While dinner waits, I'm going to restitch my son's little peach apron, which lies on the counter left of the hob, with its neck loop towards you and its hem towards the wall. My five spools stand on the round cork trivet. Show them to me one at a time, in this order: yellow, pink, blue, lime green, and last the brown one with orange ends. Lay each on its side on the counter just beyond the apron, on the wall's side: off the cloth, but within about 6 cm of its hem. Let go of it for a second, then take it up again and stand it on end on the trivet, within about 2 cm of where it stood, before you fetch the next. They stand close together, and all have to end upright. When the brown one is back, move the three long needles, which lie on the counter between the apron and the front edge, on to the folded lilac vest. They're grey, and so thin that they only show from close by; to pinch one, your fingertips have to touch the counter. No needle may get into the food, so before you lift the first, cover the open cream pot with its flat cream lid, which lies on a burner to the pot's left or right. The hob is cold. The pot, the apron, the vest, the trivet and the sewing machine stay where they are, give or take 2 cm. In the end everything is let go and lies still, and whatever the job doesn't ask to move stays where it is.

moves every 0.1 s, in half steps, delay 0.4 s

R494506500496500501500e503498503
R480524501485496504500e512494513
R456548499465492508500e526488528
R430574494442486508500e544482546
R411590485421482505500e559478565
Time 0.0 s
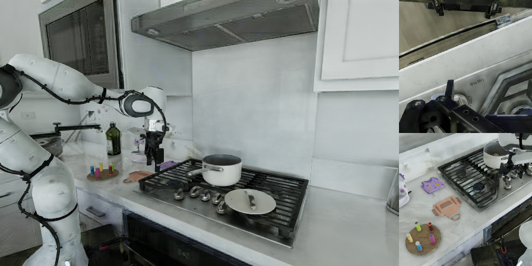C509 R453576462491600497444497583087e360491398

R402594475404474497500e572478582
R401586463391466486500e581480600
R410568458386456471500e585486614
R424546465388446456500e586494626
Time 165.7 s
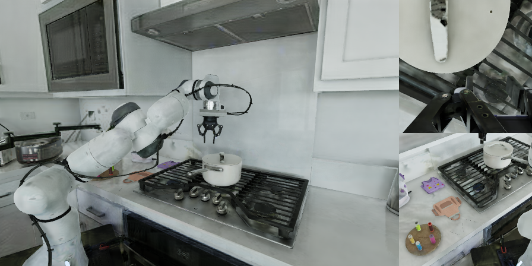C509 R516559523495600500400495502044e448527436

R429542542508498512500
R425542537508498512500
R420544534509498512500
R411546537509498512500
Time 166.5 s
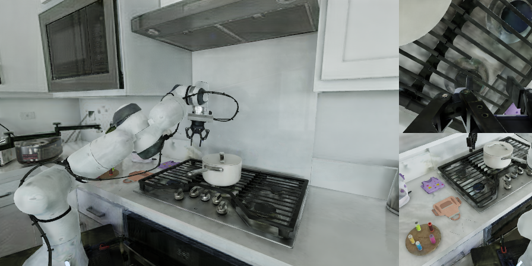C509 R497567535488599499401488500044e449528435

R416538521509498512500
R412538520510498514500
R407538517510498514500
R397540518511498516500
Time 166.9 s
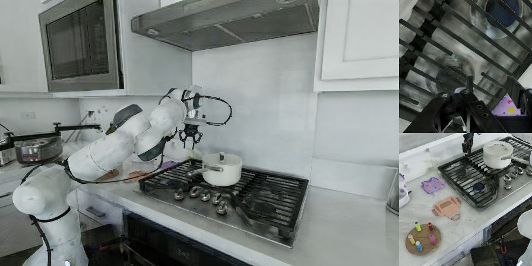C509 R486572538485599499401485498044e451529432

R412532513510500514500
R409532510510500514500
R405530507510500514500
R396532506511498516500
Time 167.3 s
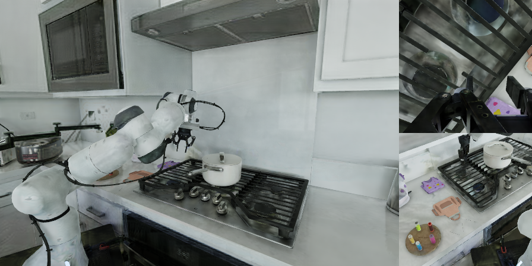C509 R475577540482598499402482496044e452531429

R410526504510498514500
R407526500511498516500
R403524495511498516500
R394526492511498518500
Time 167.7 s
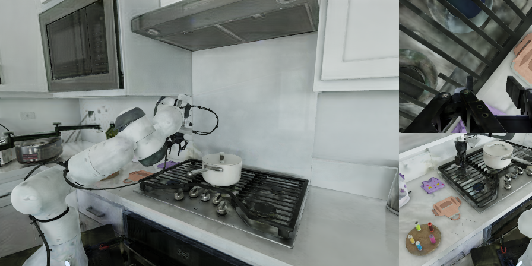C509 R464582542479598499403479494044e454532427

R409518492511500516500
R407518484511502511500
R403516479511502509500
R395518471510504508500
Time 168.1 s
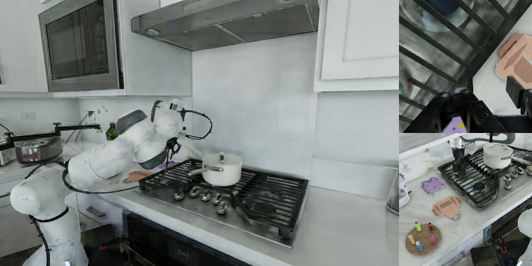C509 R452587541475597499404475491044e455534424

R410512473510504506500
R410510466509506502500
R410510460508506498500
R406512453509506494500
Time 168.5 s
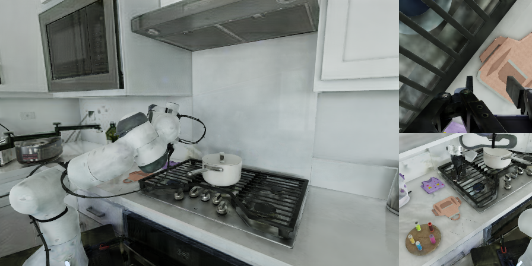C509 R441592539473596499404473491044e456536420

R423508461509506494500
R427508453508506492500e498500440
R428508449508508490500e495498437
R422508442509508487500
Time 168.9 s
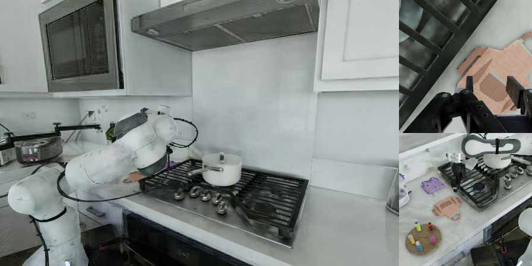C509 R430595534473596499404473492044e456536415

R438502457510508491500
R439502450509508489500
R440502446509508487500
R436502441508508485500
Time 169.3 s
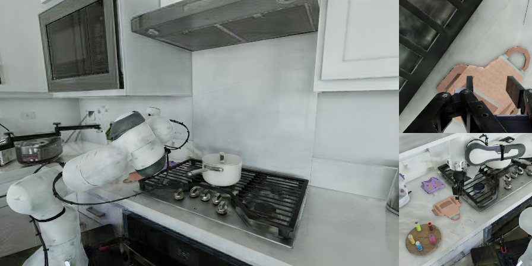C509 R420598527478598498403478494044e456535410

R437502436510508485500
R444502439510508485500
R452500447508508485500
R461500455509508487500
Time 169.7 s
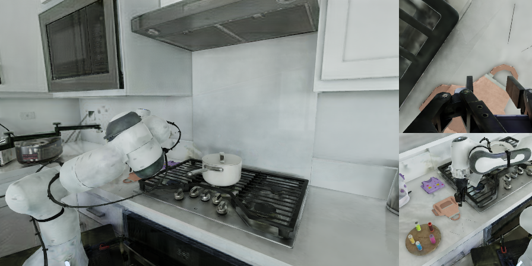C509 R412600519483599497401483497044e455534404

R469496471509506489500
R475496478509506489500
R481494482509506489500
R483494484509506487500
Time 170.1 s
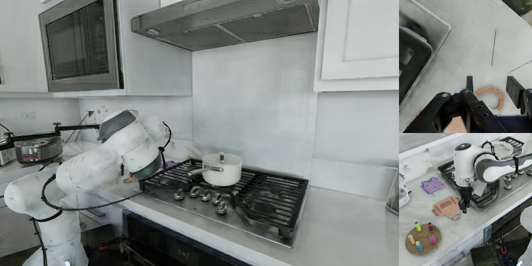C509 R405602510489599497401489499044e454533399

R486492485509506487500
R486492485507506488500
R488494485507506488500
R488494487507506488500
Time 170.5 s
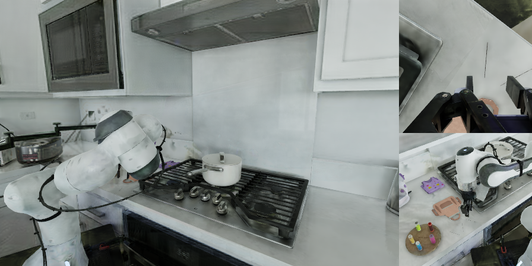C509 R403602506493600497400493501044e453532396

R491494490508504490500
R495492495508502492500e487486483
R498492499507502494500
R498492501507502494500
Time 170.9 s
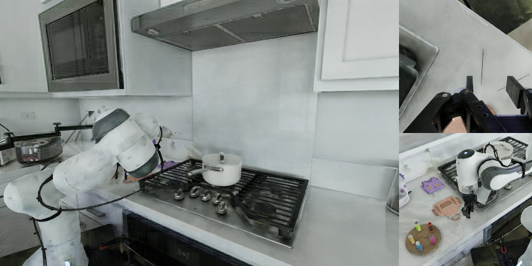C509 R401602504496600497400497503044e452531395

R498490501507502496500
R498490501507502496500
R498492501507502496500
R498496501505502496500
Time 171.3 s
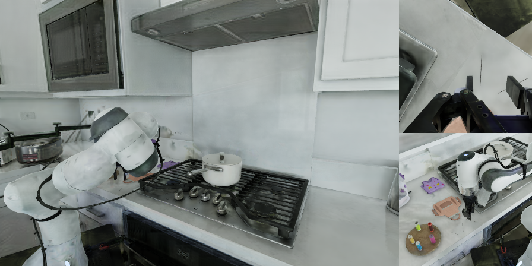C509 R400603503498600497400498503044e451530395

hold
R499500502
R499500504
R499500504
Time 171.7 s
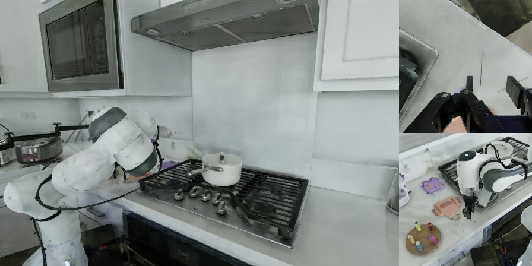C509 R400601503500600499400500504044e451529394

hold
hold
hold
hold
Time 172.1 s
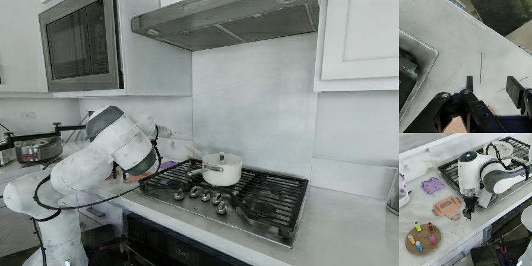C509 R400601503501600500400501504044e450529393

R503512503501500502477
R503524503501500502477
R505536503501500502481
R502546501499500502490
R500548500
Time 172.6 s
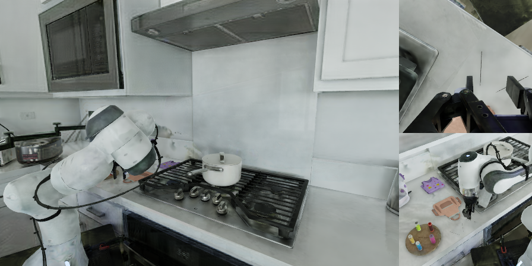C509 R400602503501600500400501504041e450528393

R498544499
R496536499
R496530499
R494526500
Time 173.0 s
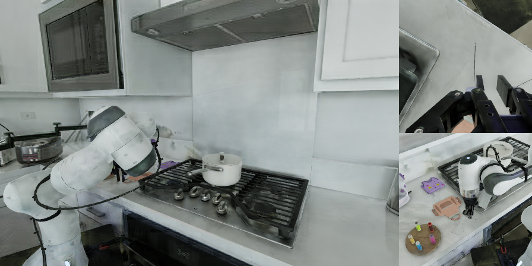C509 R402607504500600501400500505021e450529393

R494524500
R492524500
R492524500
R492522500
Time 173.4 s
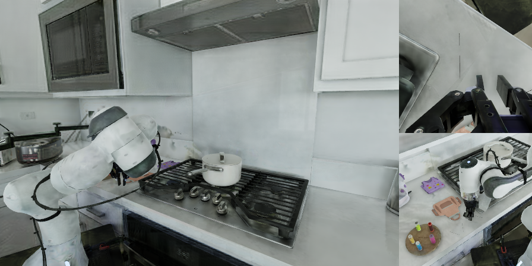C509 R402611503500600500400500505021e451529393

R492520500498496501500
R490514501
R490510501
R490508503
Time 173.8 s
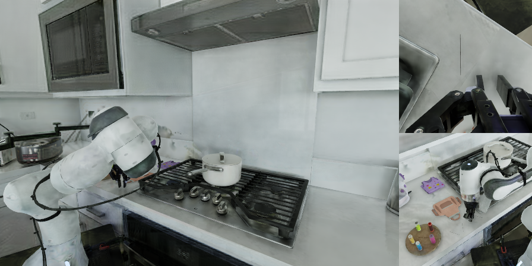C509 R402613503500600501400500505021e451530394

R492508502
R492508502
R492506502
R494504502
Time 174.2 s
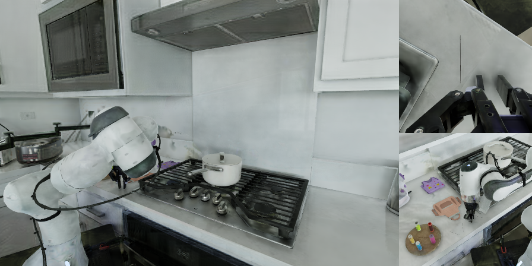C509 R402614503500600500400500504021e451530394

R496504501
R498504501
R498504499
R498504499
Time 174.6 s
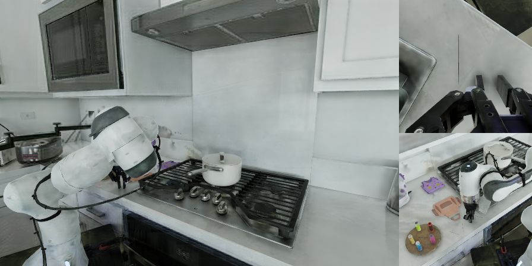C509 R402614503500600500400500503021e451530395

R498504499
R498504499
R498504499
R498504499
R498504499
R498504499
R499494498501500502495
R503484495501502502495
R512470484
R523454471501506502500
R533454460501506502500
R537458453499506502500
R532470450
